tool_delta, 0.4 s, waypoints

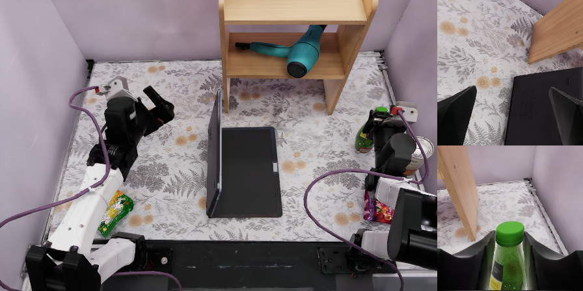R 418 788 542, 18 -3 98, 98 0 -18, 33. L -209 726 525, 9 41 91, 85 -51 14, 90. Camera 959, -5 87 49, 100 5 0

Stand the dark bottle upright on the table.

R485501506500508499467 L500500500
